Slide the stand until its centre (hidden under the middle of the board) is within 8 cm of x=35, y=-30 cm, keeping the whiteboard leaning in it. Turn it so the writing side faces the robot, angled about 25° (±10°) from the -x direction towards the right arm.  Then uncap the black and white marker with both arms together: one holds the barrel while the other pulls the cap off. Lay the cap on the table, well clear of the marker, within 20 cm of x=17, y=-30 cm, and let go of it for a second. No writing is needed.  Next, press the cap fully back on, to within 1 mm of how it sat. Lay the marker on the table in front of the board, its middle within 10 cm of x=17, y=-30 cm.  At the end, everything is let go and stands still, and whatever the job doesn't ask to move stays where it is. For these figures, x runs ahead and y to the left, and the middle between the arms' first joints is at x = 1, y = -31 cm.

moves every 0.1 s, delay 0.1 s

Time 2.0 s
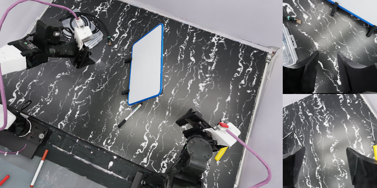C572 R555656282554534577575522438088 L456676349572563529543493410041

L543500510506524499500
L540498510506522499500
L537502506504522500500
L532504502502521501500
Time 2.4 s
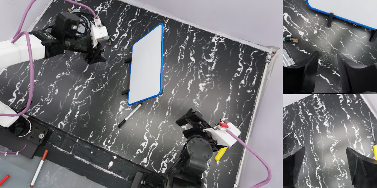C572 R555656282554534577575522438088 L467680353575564518526496404041

L531503502502520501500
L528502500502518501500
L522501497501515500500
L518498496501514500500
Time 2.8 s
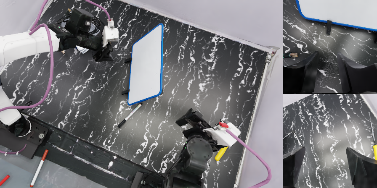C572 R555656282554534577575522438088 L474684356574567507512497401041

L517496497500512499500
L516495497500511499500
L515495496500510499500
L514496495500510499500
